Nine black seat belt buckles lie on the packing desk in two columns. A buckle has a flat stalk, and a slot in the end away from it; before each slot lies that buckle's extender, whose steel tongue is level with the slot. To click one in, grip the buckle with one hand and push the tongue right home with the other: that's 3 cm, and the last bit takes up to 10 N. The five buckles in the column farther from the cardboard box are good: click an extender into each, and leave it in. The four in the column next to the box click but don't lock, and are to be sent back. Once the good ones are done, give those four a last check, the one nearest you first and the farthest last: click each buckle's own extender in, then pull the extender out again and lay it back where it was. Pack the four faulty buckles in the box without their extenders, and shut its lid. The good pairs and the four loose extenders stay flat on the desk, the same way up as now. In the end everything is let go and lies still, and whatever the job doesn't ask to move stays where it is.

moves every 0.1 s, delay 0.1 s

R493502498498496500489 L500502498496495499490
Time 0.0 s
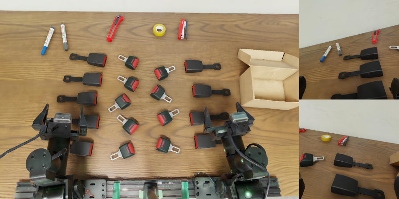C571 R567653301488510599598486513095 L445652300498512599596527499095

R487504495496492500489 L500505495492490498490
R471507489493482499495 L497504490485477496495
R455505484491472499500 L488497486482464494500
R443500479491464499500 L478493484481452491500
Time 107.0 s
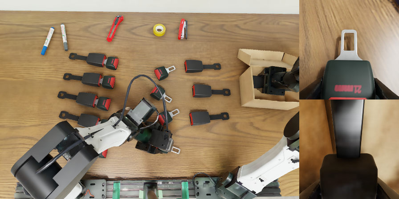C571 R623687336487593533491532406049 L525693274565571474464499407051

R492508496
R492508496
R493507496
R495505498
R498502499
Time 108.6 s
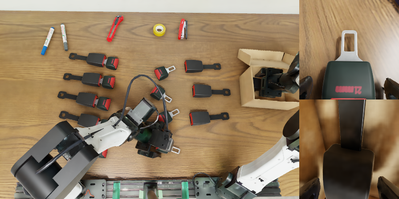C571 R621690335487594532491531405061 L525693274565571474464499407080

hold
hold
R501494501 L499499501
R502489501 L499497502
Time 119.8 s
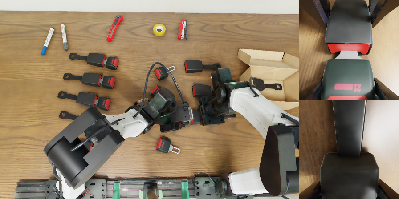C571 R561692300482598495512497401049 L544693299573568507509500400051

R493500497 L506494497
R493500497 L506494497
R494500497 L506494497
R494500497 L506494497
R494500497 L505494497
R494500497 L505494497
R494500497 L505494497
R494500497 L505494497
R494500497 L505494497
R494500497 L505494497
R501501498500500499490 L497500497499500503490
R508503499500501495490 L488505497498499507490
R508503499500501495490 L478504496498499507490
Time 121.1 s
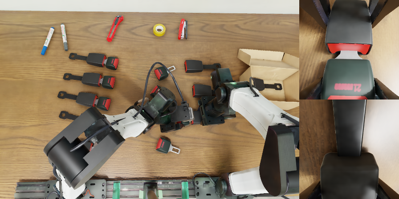C571 R561693300482598495512497401049 L544693299572569506510499400051

R507502500500501496490 L468504496499499505490
R508501500500501496490 L462502495501499504490
R510502501500501495490 L458500493501500502490
R515502502501502493490 L465502493
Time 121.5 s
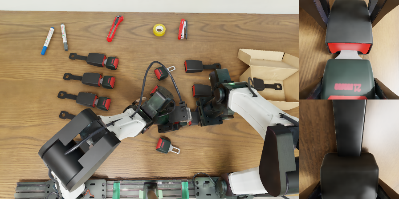C571 R558692299478597494513497401049 L540692298571570506509499400051

R521503503501502490490 L473503494
R521503503501502490490 L480504496
R518503502501502491490 L480504499500498503490
R515503502501502492490 L480504499500498503490
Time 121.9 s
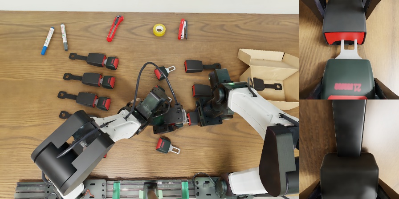C571 R558692299479598494513497401049 L537692297572570504507499400051

R513502502501501493490 L480504499500498503490
R509502501500501495490 L485503500500498503490
R503501499 L490503501500498503490
R503501499 L493505501500498503490
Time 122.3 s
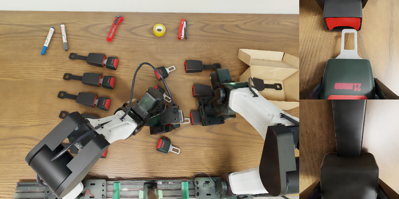C571 R561693300483598495512497401049 L534692296571570505507499400051

R503501500 L494505501500498502490
R503501499 L496503502
R503501500 L497502503
R502501500 L499501503
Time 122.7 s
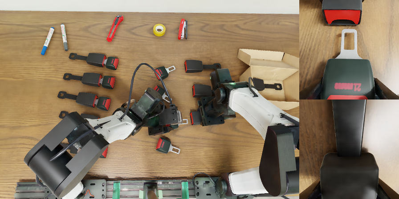C571 R561693300483598495512497401049 L533693296570571504508499400051

R502501500 L500500502
R502501500
R502500500
hold
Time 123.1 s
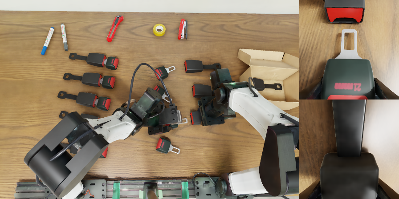C571 R562693300484599495512497401049 L532693296570572506509500400051

hold
hold
hold
R500492500 L499499501500497500490
R500483500 L498498502500494500490
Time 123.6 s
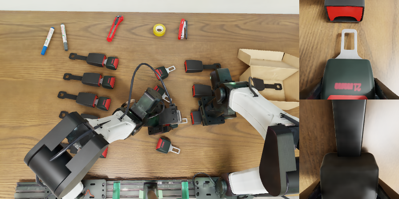C571 R562693300485599495512497401049 L532693296570572506509500400051

R500462502 L493498504499486500490
R495442508504500505490 L490498506499479500490
R496422517508500507490 L487501506498474501490
R497413521510500508490 L487504507497472501490
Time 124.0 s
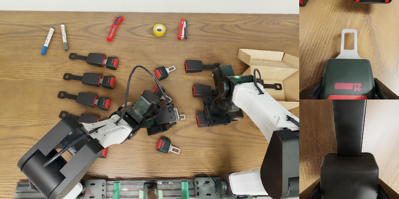C571 R566683297492599487510488401049 L530691299569570517522502403051

R513423526509501509490 L489506506497476502490
R526436530509502509490 L490507506497480502490
R542462535507502509490 L494505505498487501490
R550484539505501509490 L497502503499492500490
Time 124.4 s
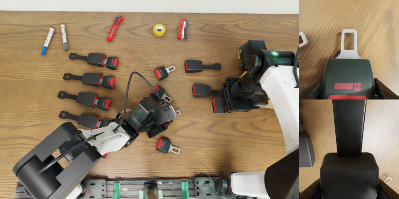C571 R576660305491599493502493400049 L527693300563571530543500410051

R554498539502501509490 L500501501499496500490
R555499538503500509490
R554496540505500508490 L501501499
R555495541506501507490 L501501499
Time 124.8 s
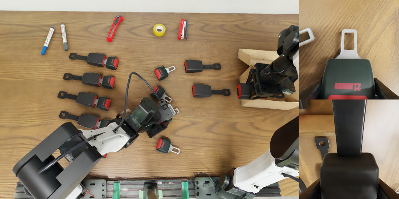C571 R599661316488599491493490401049 L526693301562572532547500412051

R541495534506500507490 L501501498
R528495528507499507490
R508492518507497507490
R496491514507496506490
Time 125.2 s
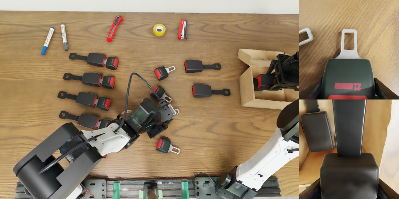C571 R617663324486599491488489401049 L526693300562572533547500412051

R489490509507496507490
R488491509506497507490
R488492509506497507490
R488492509506498507490
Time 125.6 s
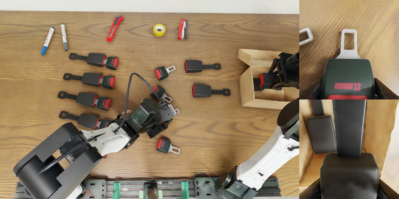C571 R618662325486599491490490401049 L526693300561572533547500412051

R488493508506498506490
R489495506505499506490
R491495504504499504490
R494496503503500503490
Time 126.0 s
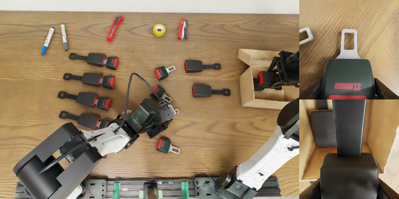C571 R617661326483598494492493401049 L526693300561572533547500412051

R497496502
R498497501
R500497500
R500497500
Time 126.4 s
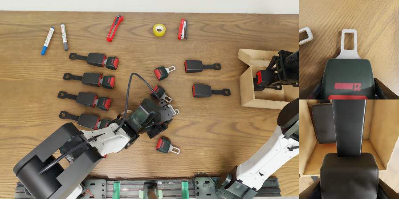C571 R615661327480598496492494401049 L526693300561572533547500412051

R500497500
R501497500
R501497499
R501497500
R500497500
R500498500
R501498500
R501498499
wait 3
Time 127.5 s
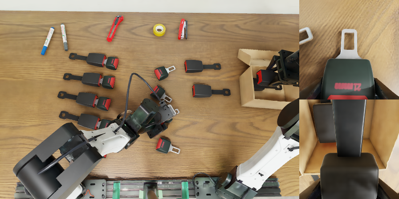C571 R615660327480598496492495400049 L526693300561572533547500412051

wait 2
R504502501
R509504503500499499490
R517512503499498499490
R524522501498497499490
R518538493491498500490
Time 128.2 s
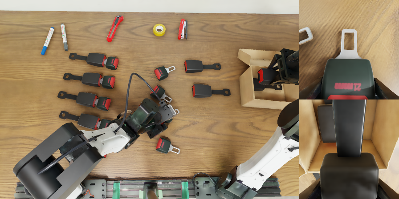C571 R616659328481598498493497400049 L526693300561572533547500412051

R508552488484498501490
R500560483479498502490
R497563481477499503490
R498561484478499502490
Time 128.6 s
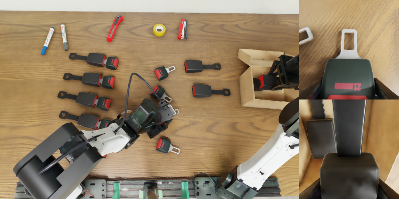C571 R620668325482598489494488401049 L526693300561572533547500412051

R498558487480499501490
R499552490482499500490
R500547491484499500490
R500538492486500500490
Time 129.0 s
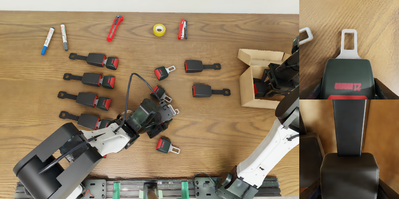C571 R620680323481595475495474404049 L526693300561572533547500412051

R502529494489500500490
R502521497492500500490
R501516497494500500490
R499516496494500500490
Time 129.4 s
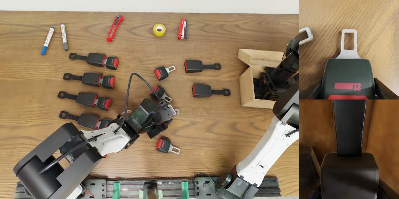C571 R621685322481594470495469405049 L526693300561572533547500412051

R499516495494500500490
R499516495494500500490
R499516495493500501490
R498515496494500501490
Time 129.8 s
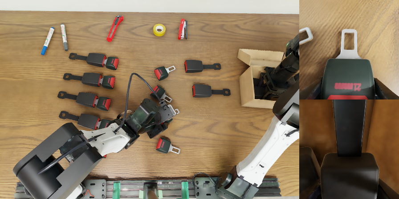C571 R621686322481593469495468405049 L526693300561572533547500412051

R498511497496500500490
R499504500
hold
hold
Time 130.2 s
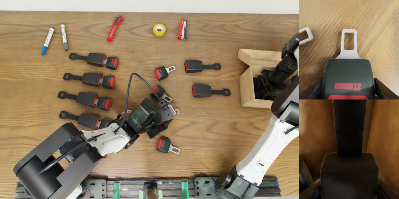C571 R621689320481592465495463407049 L526693300561572533547500412051

hold
hold
R499501501500500501514 L500500500500500500518
R499500500500500501513 L500500500500500500518
R499501501501500501511 L500500500500500500516
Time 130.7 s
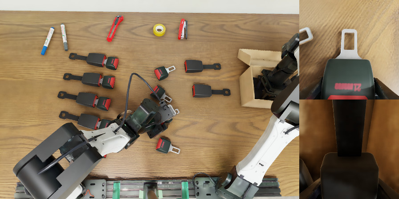C571 R621689320481592464495463407055 L526693300562572533547500412060

hold
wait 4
R500496501501500500500 L498497500
R500492502503500500500 L497493500
R501479506507500500500 L493482499
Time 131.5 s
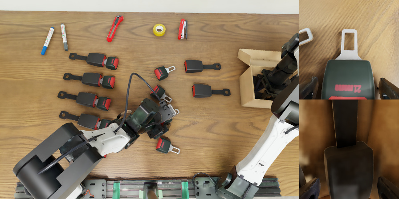C571 R620689320481592464495463407061 L526693300561572533547500412068

R501465510512500500500 L491471499
R501444514520499499500 L492464504502507499500
R503425518527499498500 L492462511502513498500
R492422516527500498500 L498469523503523498500
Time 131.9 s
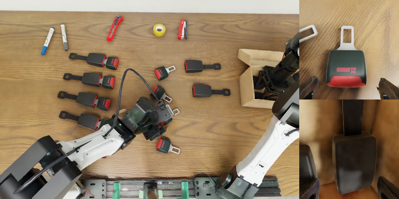C571 R620682324481595474495473404061 L522687298560575529546498411068

R480430512524500499500 L506472530504532496500
R457457507514501501500 L509480532505538495500
R437478505506502502500 L508490529504541495500
R424497503501502503500 L508492528504543494500
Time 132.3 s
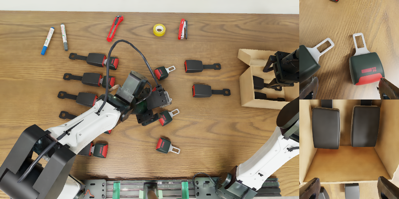C571 R613664329484599497496496400061 L520680307563576511522495403068

R424505499500503502500 L509489530506543493500
R432511494500504501500 L509488533508543491500
R437514491501503500500 L507489535509542490500
R440517490 L506493536510540489500
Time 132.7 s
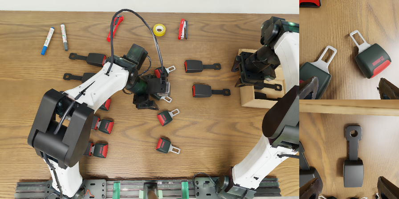C571 R587670331482598496500496400061 L520678315561577480483488402068

R441518490500502500500 L504496535510537489500
R455512491 L503499528510529490500
R468506493500503500500 L503502523509522491500
R487497496501504499500 L501502514506513493500
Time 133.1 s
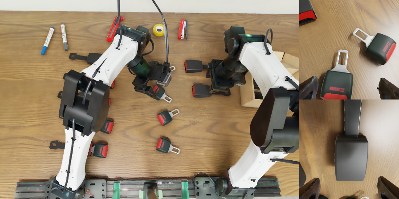C571 R567680329482598495503496400061 L521676323555574462451492413068

R498492497501504499500 L500504510504507495500
R502491498501503499500 L498505506502503497500
R502490498 L498505505
R502490498 L498506505
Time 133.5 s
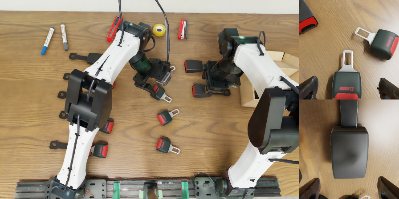C571 R565681329482598495501495400061 L522675325555574461443499418068

R502490498 L498506505
R502491499 L498505504
R502494499 L499503502
R502498498
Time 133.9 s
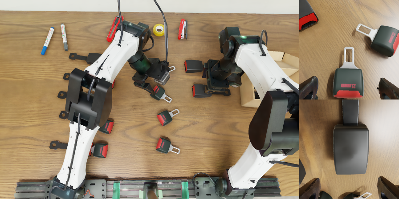C571 R565678329481598497500497400061 L521677326555574461443499418068

R502500498 L502499500
R502501498
R502501499
hold
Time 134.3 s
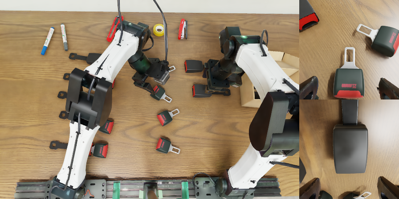C571 R565678329482598497499497400061 L521677327556573461443500418068

hold
hold
R502507499500501500524 L498508499
R503514499500501500524 L497515498
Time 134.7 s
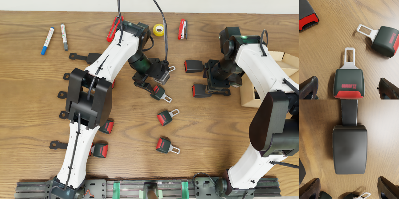C571 R565678329482598497499497400061 L521677327556573461443499418068

R503524499500501500511 L495529496499499500500
R502532501 L494539495
R502533500 L494537495497499501500
R502532499 L496533495497499501500
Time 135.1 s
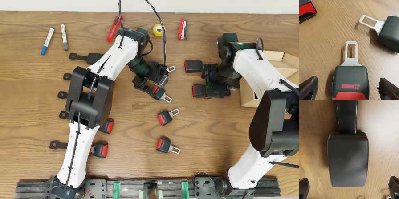C571 R565684328482598499499499400084 L521685327557573462444501417068

R502527500 L497525495497499501500
R502525499496501500500 L497518495497499501500
R502520499497501500500 L498510495497499501500
R502516499497501500500 L497508495
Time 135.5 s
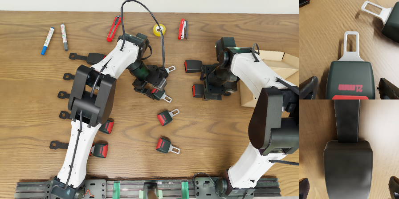C571 R565689328482598499499499400084 L521691327557573462444501417068

R502514499497501500500 L497507495
R502513500497501500500 L497507495
R502514499497501500500 L497507495
R502514500497501500500 L497507495
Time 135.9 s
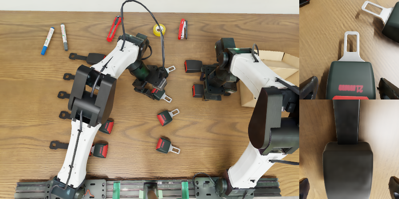C571 R565689328482598499499499400084 L521691327557573462444501417068

R502511500 L498505497
R502507500 L498503498
R502502501 L499502499
R501500502
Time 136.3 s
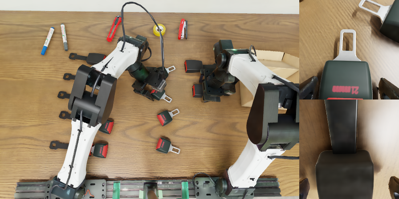C571 R565693327482598496499496400084 L520693326557572461444499417068

hold
hold
hold
hold
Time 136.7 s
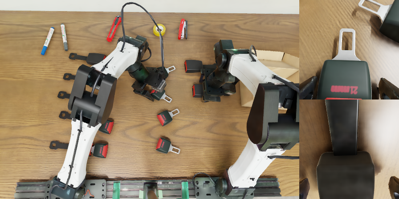C571 R565693327482598497498496400084 L520693326557572461444498417068

hold
R500499501500500500460 L500499500500500500460
R500499501500500500460 L500499500500500500460
R500499501501500500460 L500499500500500500460
R500499500500500500460 L500499500500500500460
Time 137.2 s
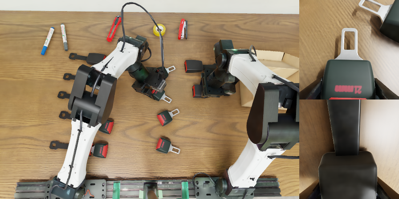C571 R565693327482598497498496400050 L520693326557572461444498417051

R500499500500500500460 L500499500500500500460
R500499500500500500460
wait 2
L503498500501496500490
R500499501501499500490 L507498500501491500490
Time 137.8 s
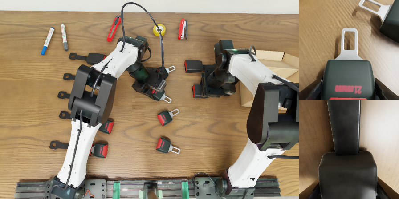C571 R565693327482598497498496400050 L520693326557572461445498417051

R500499501501498500490 L514496499500481501490
R500499500500497500490 L519495497499473503490
R500499500500495500490 L522496493496467505490
R500499502501494500490 L525497488492463506490
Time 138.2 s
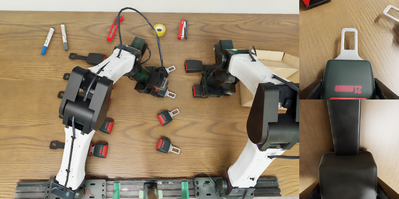C571 R565693327482598497499496400050 L525693329568570478463507407051

R500499502501493500490 L525499488490461506490
R500500502501493500490 L523501490489459505490
R500499502501494501490 L518501495490469506490
R500499503500494501490 L513501498492479506490
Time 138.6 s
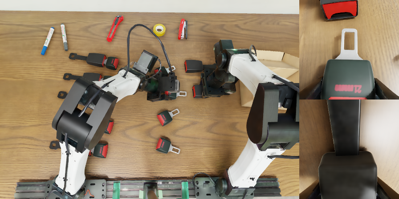C571 R566693327483598496503497400050 L534693326571570500496504400051

R500499503500495501490 L509500503496488505490
R499499503501496501490 L507499504500493504490
R499499503501497501490 L505499504501495503490
R499500502 L505499503502497503490
